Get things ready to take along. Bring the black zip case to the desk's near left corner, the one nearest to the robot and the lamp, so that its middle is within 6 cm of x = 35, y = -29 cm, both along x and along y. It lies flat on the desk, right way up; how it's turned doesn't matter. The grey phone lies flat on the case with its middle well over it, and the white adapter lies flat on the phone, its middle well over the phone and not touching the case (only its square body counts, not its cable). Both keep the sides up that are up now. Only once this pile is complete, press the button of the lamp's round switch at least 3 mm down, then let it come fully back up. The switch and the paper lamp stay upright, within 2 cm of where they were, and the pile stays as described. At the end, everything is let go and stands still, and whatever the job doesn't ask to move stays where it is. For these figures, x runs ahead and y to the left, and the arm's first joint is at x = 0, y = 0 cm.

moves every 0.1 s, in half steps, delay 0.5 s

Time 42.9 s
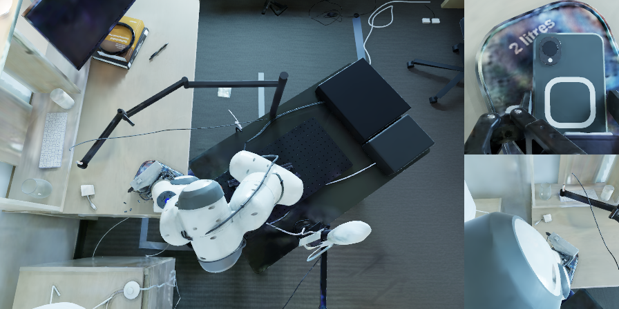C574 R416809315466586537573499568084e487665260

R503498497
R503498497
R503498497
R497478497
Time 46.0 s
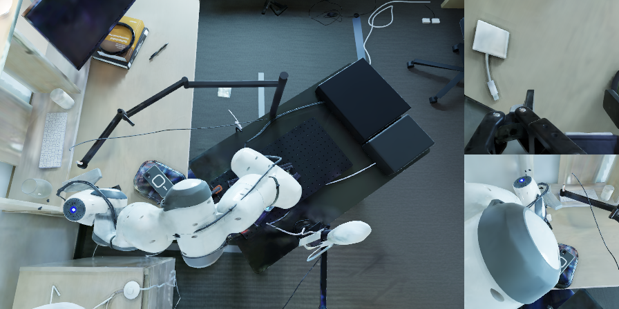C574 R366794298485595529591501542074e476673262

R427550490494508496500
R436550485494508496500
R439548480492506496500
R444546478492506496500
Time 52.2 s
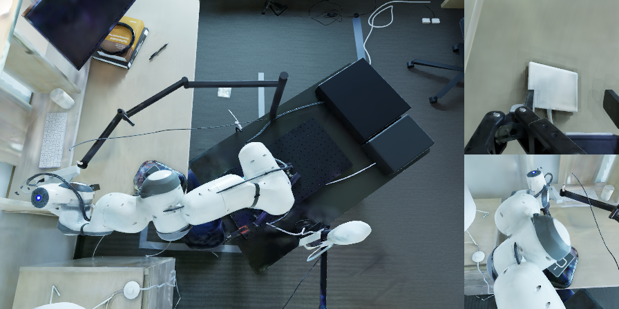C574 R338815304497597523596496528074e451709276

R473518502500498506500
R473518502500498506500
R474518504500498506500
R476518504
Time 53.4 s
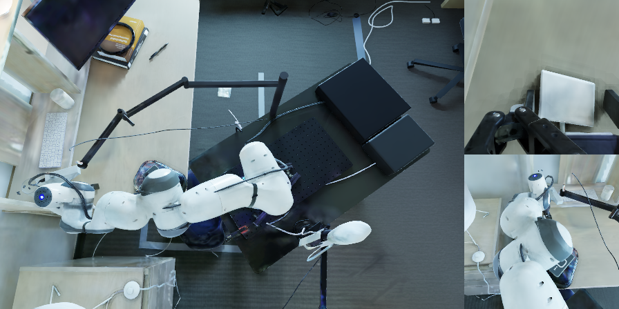C574 R334820305494597523596499529074e450714278

R504498499
R504498499
R504498499
R504498499
R504498499
R504498499
R504498499
R504498499
R504498499
R504500499
R504498499500500500460
R504498499500500500460
R506500498500500500460
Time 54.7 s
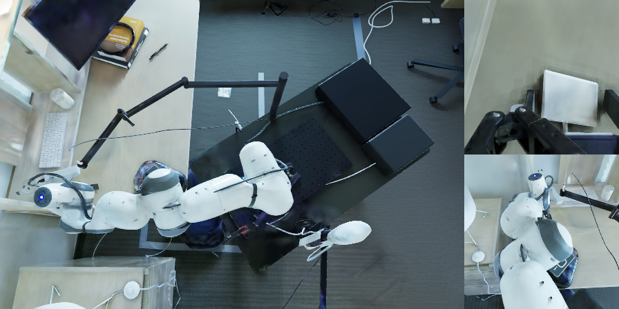C574 R333820305493597523596500529074e450715278

R506504500501500497469
R509506501501500497475
R509506501501500497475
R509506501501500497475
R509506501
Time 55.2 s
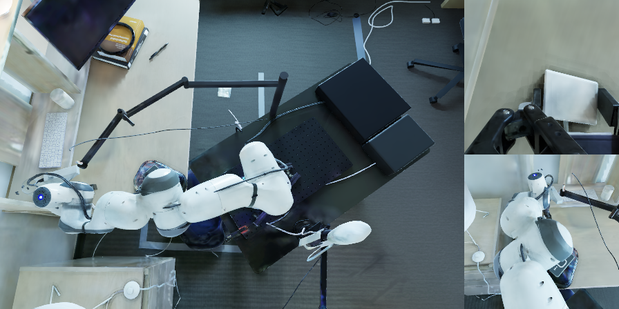C574 R333819305493597523596500529059e450714278

R509506501
R509506501
R507506502
R520490502
R533476504
R566456497
R592436491503500501490
R602426485
R609424479502496506490
R611428478501496504490
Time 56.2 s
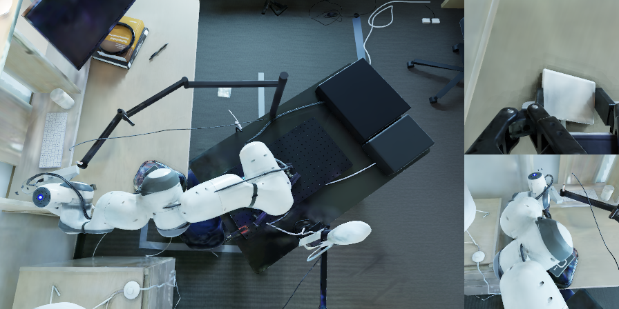C574 R333819305493597523596500529056e450713277

R611434484501494504490
R608438489502494506490
R605438493502494506490
R607442498503492508490
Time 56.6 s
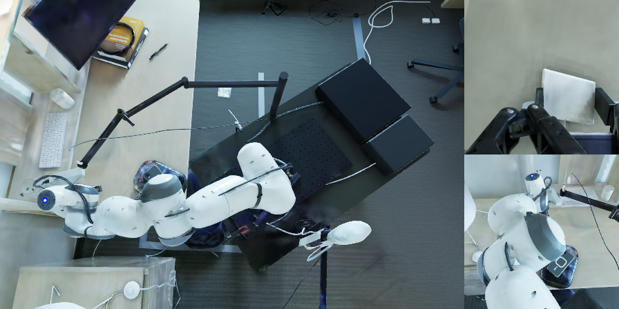C574 R343814302495597524596498527056e455703271

R606442501503492508490
R606444503503494508490
R606448509502494506490
R604452516503496508490
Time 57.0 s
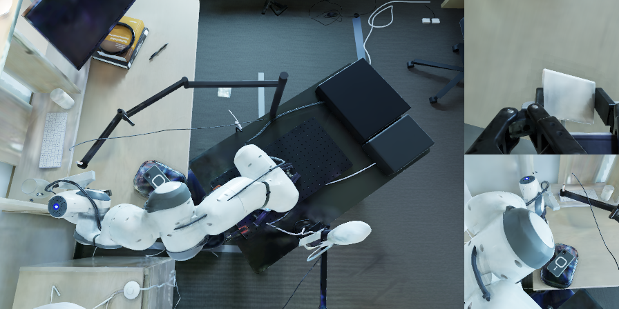C574 R357808297495597525597498526056e464689263

R603456519501496508490e582420506
R601462525501496508490
R599468531499496509490
R597472533499496509490
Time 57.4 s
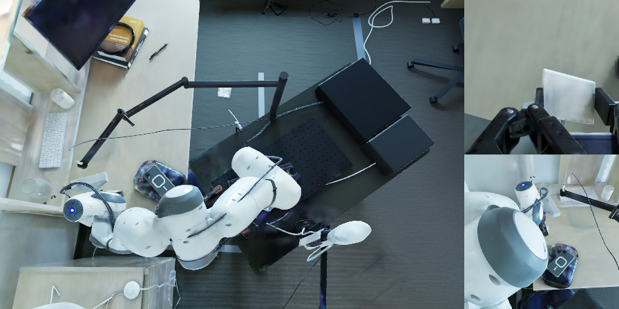C574 R372804296494596527596498527056e474678259

R592476537499494509490
R591478539498494507490
R586480537496494508490
R559480527496494508490
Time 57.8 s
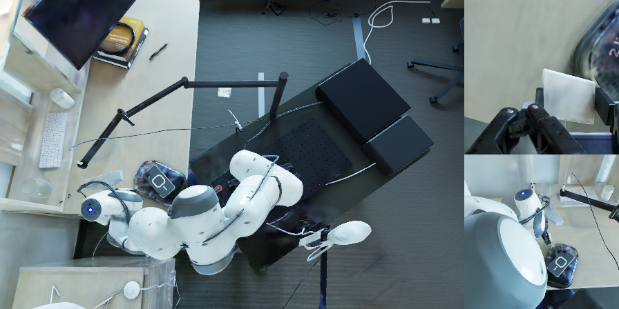C574 R387801299494596529596498527056e484670257

R549480522494492508490
R539480517494492508490
R533480517496492508490
R528480516496492508490
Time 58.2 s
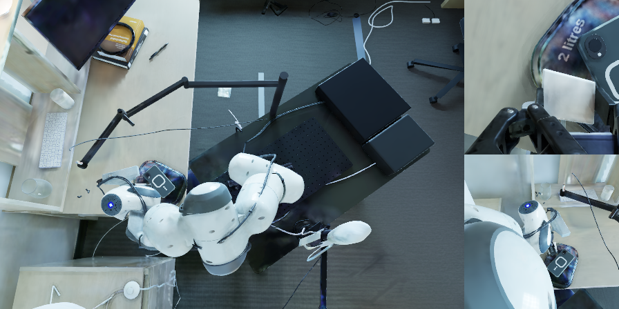C574 R402800304494595531597498526056e491664258

R521480512496490508490
R509480508496490508490
R504482505496490508490
R499482504496492508490
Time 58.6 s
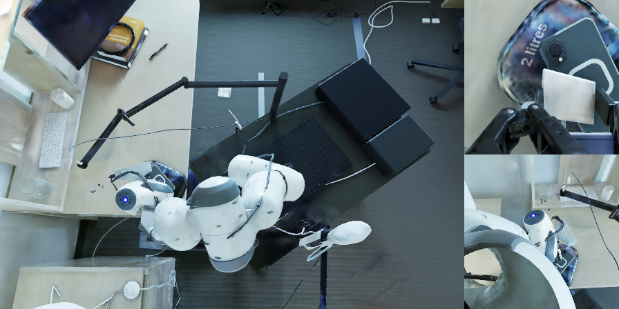C574 R412800308494595531597498525056e495660261

R500482506496492508490
R501482508497492509490
R501482508497492509490
R496482506494492508490
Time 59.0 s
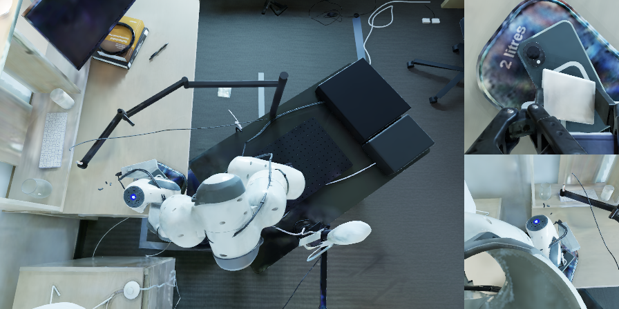C574 R417800310494595531597498525056e498658262

R490482501494492508490
R485480499494492508490
R482480497496492508490
R480480498496490508490
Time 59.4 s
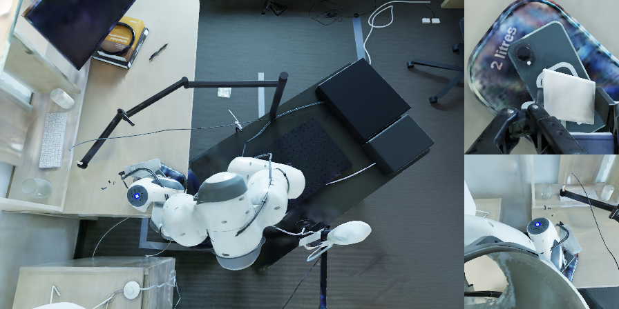C574 R420800312493595531597498525056e499657262

R481482500496490508490
R485486499496492506490
R491490499495496504490
R495494497
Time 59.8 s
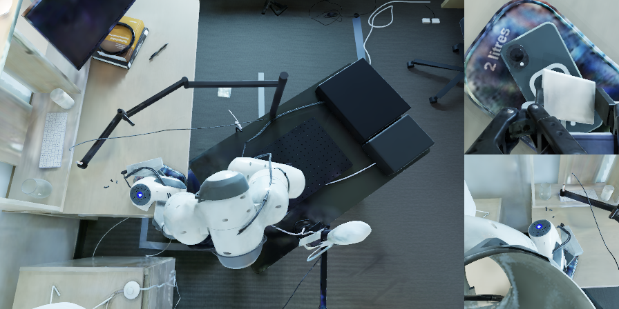C574 R422800312493595531597499525056e500656263

hold
hold
hold
hold
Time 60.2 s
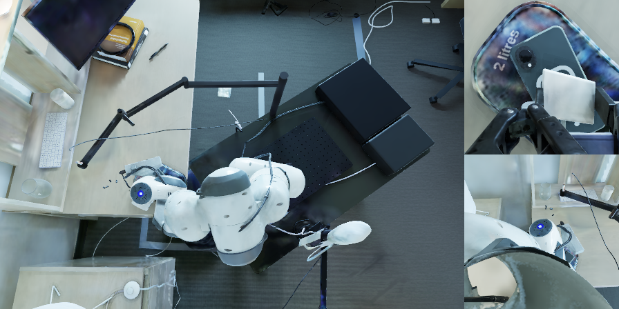C574 R420799312490595530596502528056e500655265

hold
hold
hold
hold
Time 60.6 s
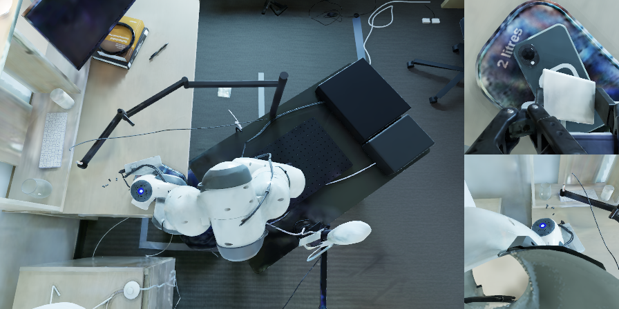C574 R419798312489595528596503529056e501654267

hold
hold
hold
hold
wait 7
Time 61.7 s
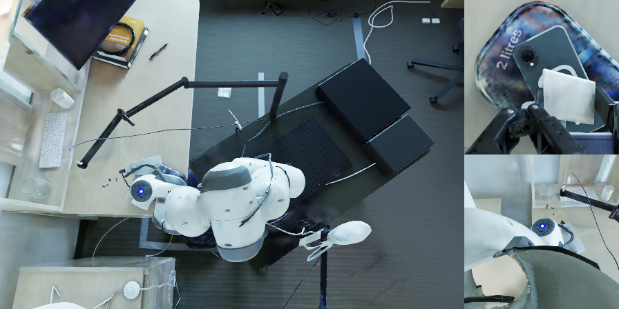C574 R419798312489595528596503529056e501654267

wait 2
R500512500
R501522502
R501528504
R501528508
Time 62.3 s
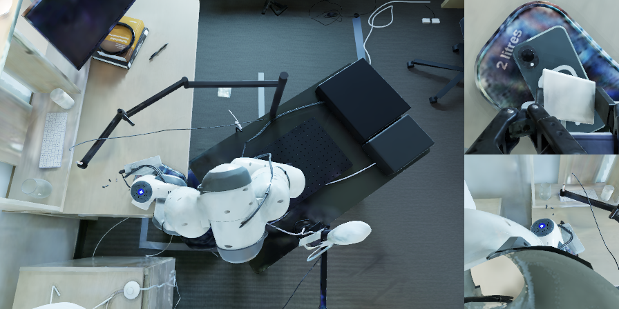C574 R419798312489595529596502529056e501654266

R499524509
R496522508
R496520506
R496520506
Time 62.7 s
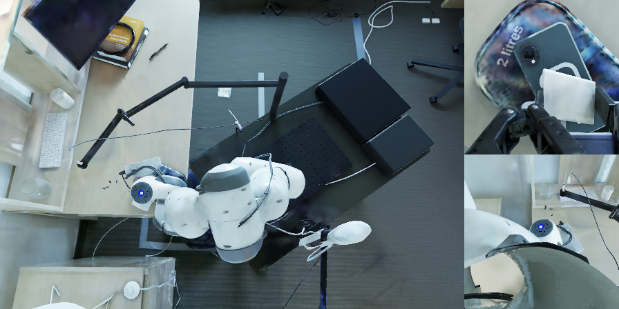C574 R419799311489595529595502530056e500655266

R496516506
R496510508
R496506508
R498504507
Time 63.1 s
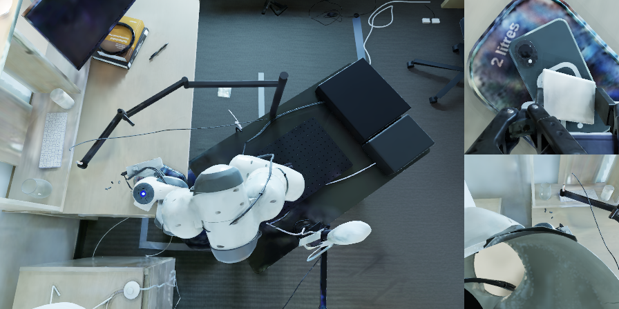C574 R420803311489595529595502530056e496656266

R497502505
R497502505
R497502505
R499500504
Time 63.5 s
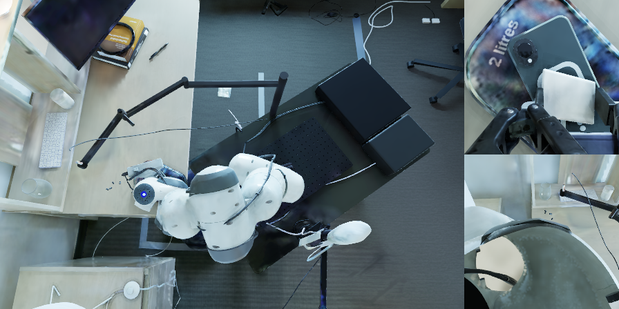C574 R419805311489595529596502530056e494657266

hold
hold
hold
hold
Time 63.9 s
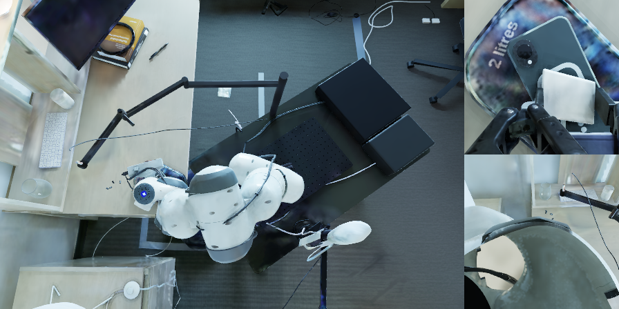C574 R419805312489595529596503528056e494657266

R500500500500498500518
R500500500500500500518
R500500500500500500518
R502500499500500500511
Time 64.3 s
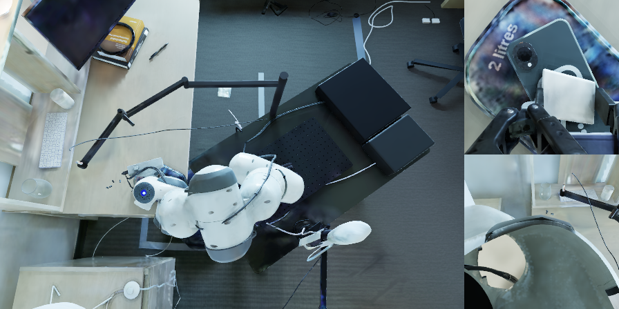C574 R419805312489595529596503529056e493657266

hold
hold
hold
hold
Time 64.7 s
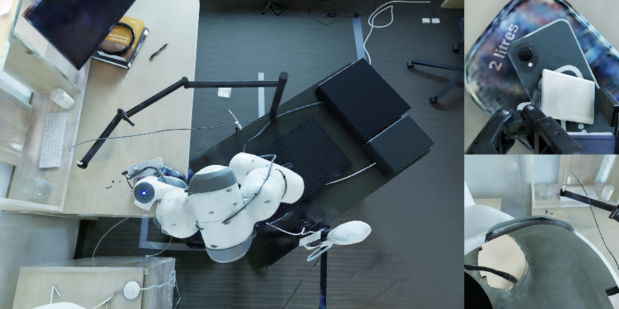C574 R419805312489595529596503529067e493657266

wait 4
R497482486
R496466474
R496452449
R500450424497502497500
R505456418494502496500
R508476409491504492500
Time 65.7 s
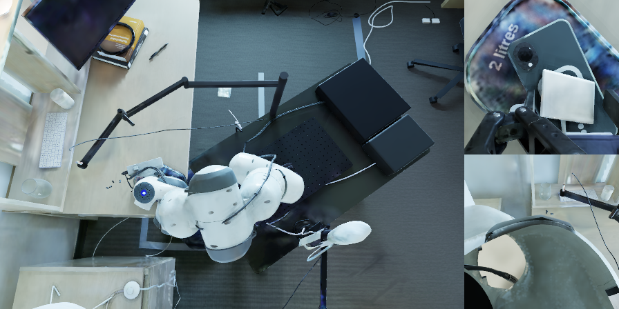C574 R419805312489595529596503529074e494657266

R512492408491504492500
R513506405489506491500
R511506425491506492500
R513510418489506491488
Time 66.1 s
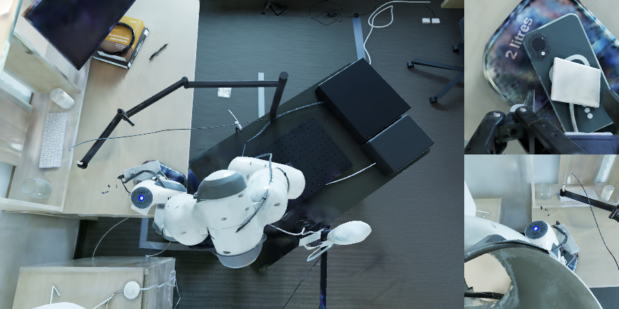C574 R417800306486595529595504531074e500656263

R513512411487506492488
R512514397487506492491
R512510414487506492500
R509510413487506492487
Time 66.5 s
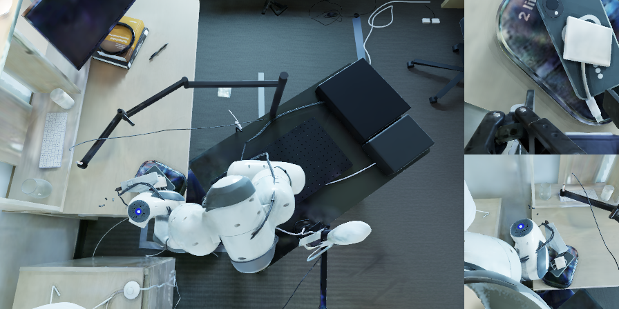C574 R417799294487596527595504532074e505656260

R506510411489508491487
R505512401487508492490
R503510421489508493500
R500512422491506492488
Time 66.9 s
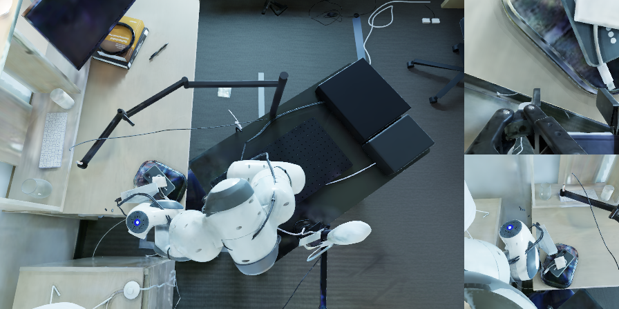C574 R418801283489597523595503532062e506656259

R495514422492506490488
R489516411492506490490
R489514430495508491500
R485516429496508493488
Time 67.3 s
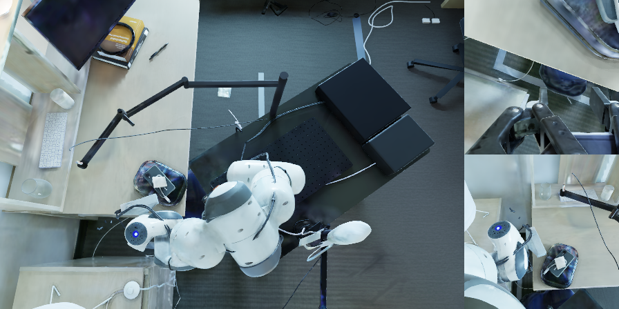C574 R419803270490598518595503532049e506657258

R482518426497506492488
R478520415496506493490
R480518433497506492500
R475518430497506492487
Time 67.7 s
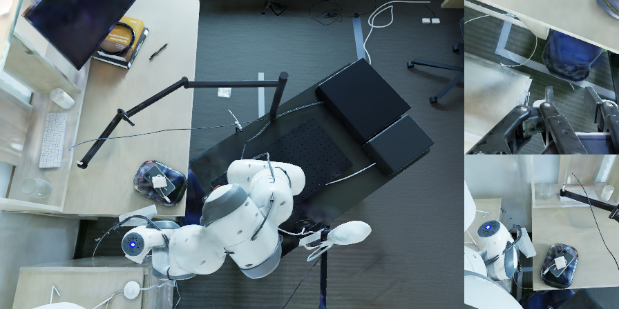C574 R419804257492599513595503532037e506658256

R472520427497506492488
R466520416497506491488
R472518434499506492500
R467518433499506492488
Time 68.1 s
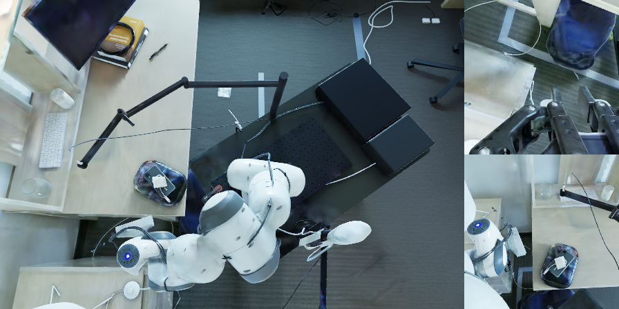C574 R416805246493599509595503532024e504661253

R462520430499506492488
R458520419497506492490
R465518434497506492500
R463520432499506492500
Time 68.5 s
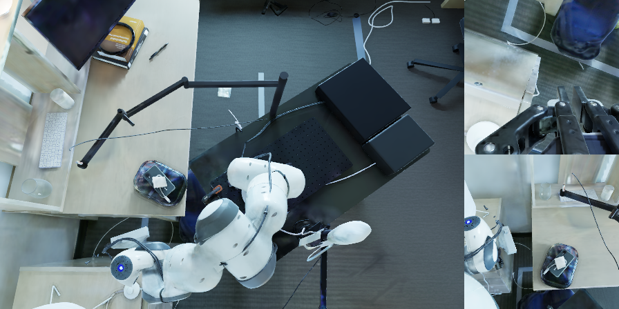C574 R413807235495600507595503532012e502665249

R462520428499506492500e473558465
R456520418497506492500
R465520432500506494500
R466522435500504494500
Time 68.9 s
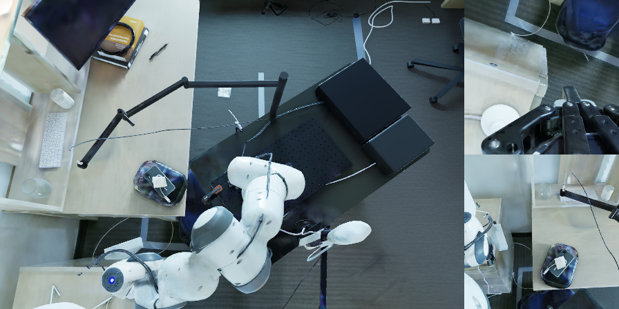C574 R408808225496600504595503532000e499670246

R471522444500504494500
R472518448499506492500
R476516453499506492500
R479514461500506494500
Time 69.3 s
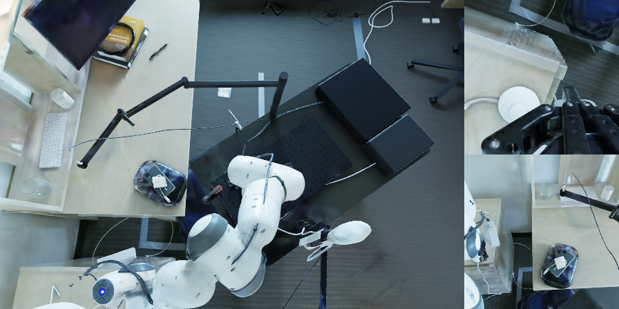C574 R402809214497600502595503531000e496675242

R486512471502504493500
R490512476502504493500
R492512477502504493500
R493510479502506493500
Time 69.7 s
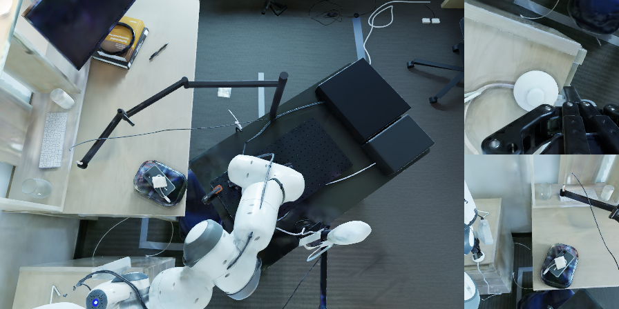C574 R398811206497600500595503531000e494681239

R493510479502506493500
R495510478502506493500
R496510480502504493500
R497510486502504493500
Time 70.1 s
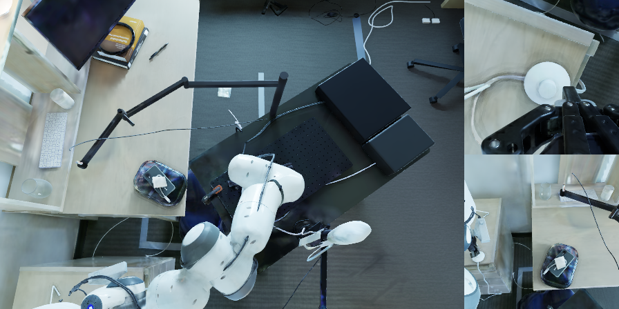C574 R395811202498600500595502532000e492684238

R501510491502504493500
R503508497502506493500
R506508498502506493500
R506506498502506493500
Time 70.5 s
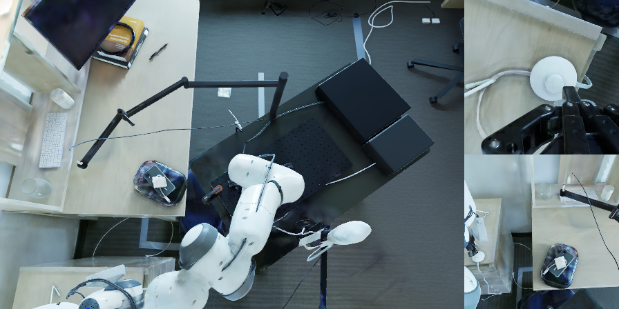C574 R394812199498600499595502531000e491686238

R506506498502506493500
R503506497503504495500
R501504497
hold
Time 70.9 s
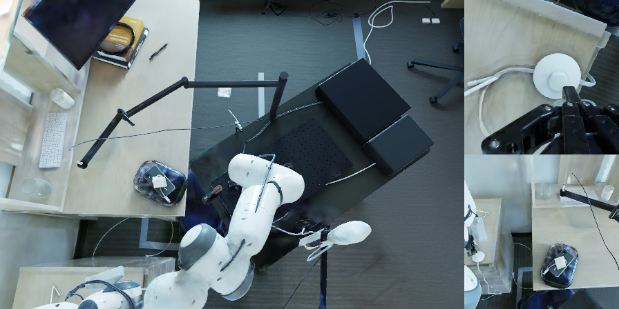C574 R393812198498600499595502532000e490687238

hold
hold
hold
R499498504
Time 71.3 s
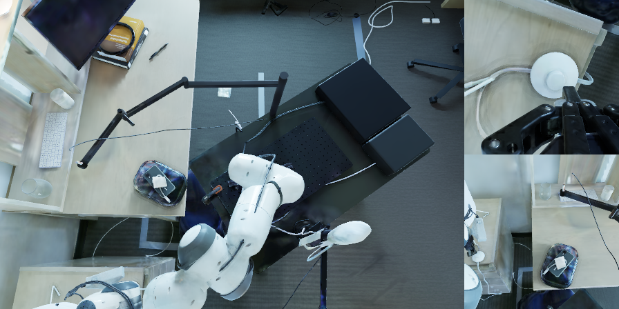C574 R394812198501600499596500529000e489687237

R499498504
R499498504
R499498504
hold
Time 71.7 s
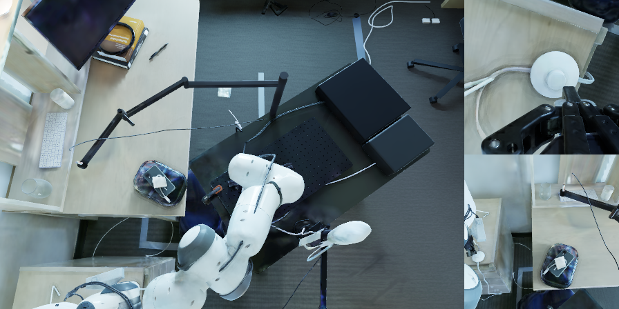C574 R394813198501600500596499529000e489688237

hold
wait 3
R495508497
R490518495
R485530492
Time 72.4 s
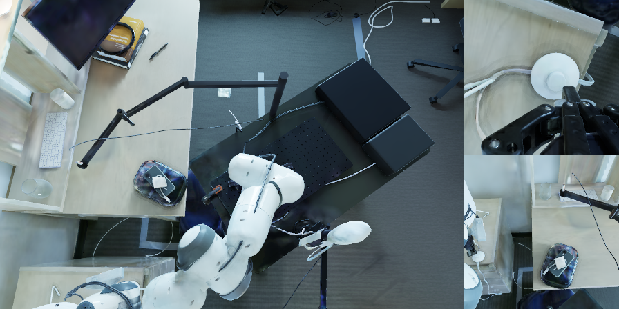C574 R394813198501600500596499529000e489689237

R480538490
R480542492
R482542491
R487540492
R490538489
R492536488
R492536488
R492534490
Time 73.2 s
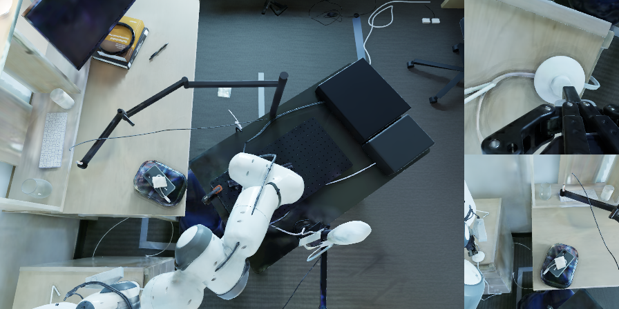C574 R392817198501600500596499529000e487691237

R491532490
R491532490
R491536490
R491540490
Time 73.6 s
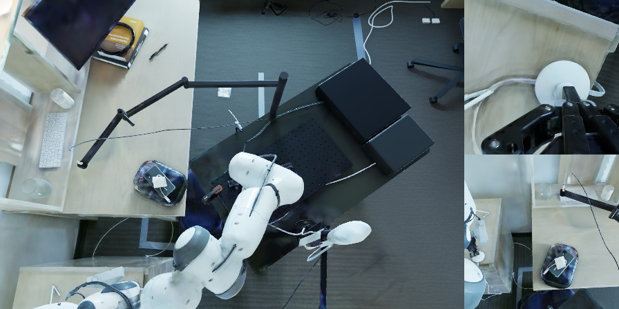C574 R392821198502600502595498530000e485695236

R491542490
R493542492
R493542492
R494542494
